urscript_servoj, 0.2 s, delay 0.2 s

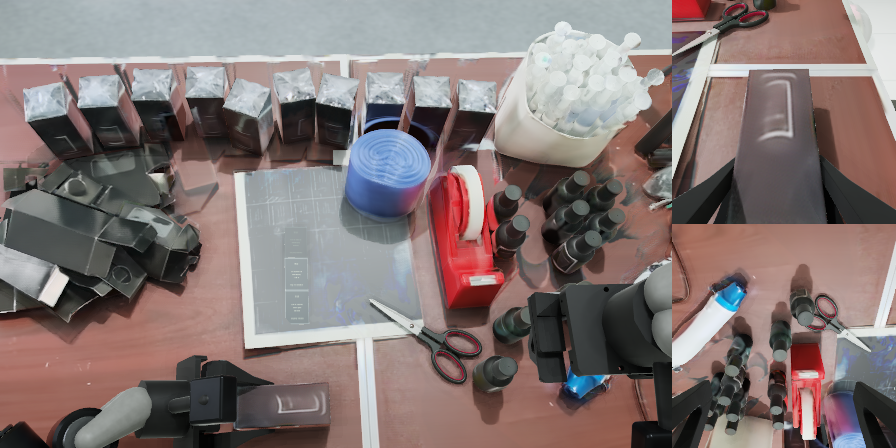R joints -5 74 -7 -141 -24 -51 -92, 312 -180 222, 1 0 -100, -1 100 0, 89. L joints -4 58 -46 -90 11 -29 -45, 284 110 28, 2 -88 -47, -100 -2 -1, 46. Camera 228 63 745, 36 -5 -93, -3 -100 4
servoj([-0.0840, 1.2877, -0.1193, -2.4649, -0.4146, -0.8835, -1.5972]) # right
rq_move(3) # right
servoj([-0.0768, 1.0162, -0.8054, -1.5780, 0.1956, -0.5116, -0.7850]) # left
rq_move(125) # left

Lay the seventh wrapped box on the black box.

servoj([-0.1346, 1.2439, -0.8511, -1.7681, 0.1941, -0.4824, -0.6755]) # left
rq_move(0) # left
